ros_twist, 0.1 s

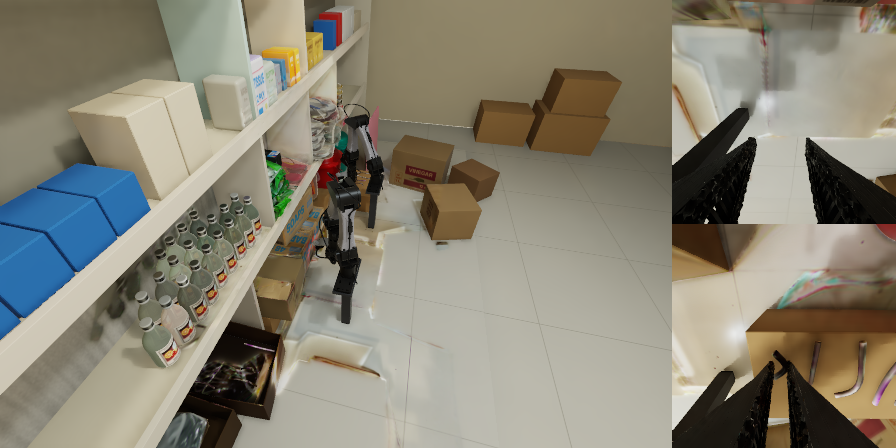R 184 -552 164, 0 0 -100, -2 -100 0, 17. L 95 221 262, 0 0 -100, 1 -100 0, 53. Camera -180 1265 1370, 19 -75 -64, -97 -25 0

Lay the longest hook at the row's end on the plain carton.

right_twist: {linear: {x: -0.002, y: 0.005, z: -0.004}, angular: {x: 0.00, y: 0.00, z: 0.00}}
right_gripper: {position: 0.000}
left_twist: {linear: {x: 0.000, y: 0.000, z: 0.000}, angular: {x: 0.00, y: 0.00, z: 0.00}}
left_gripper: {position: 0.054}
